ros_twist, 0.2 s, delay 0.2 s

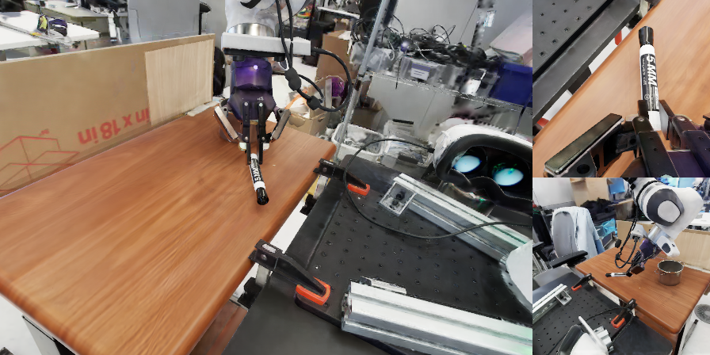R 458 -11 41, -42 48 -77, 77 63 -2, 15. Camera 254 402 315, 32 -76 -56, -87 -47 15

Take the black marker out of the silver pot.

twist: {linear: {x: 0.003, y: -0.001, z: -0.020}, angular: {x: 0.02, y: -0.01, z: 0.02}}
gripper: {position: 0.000}
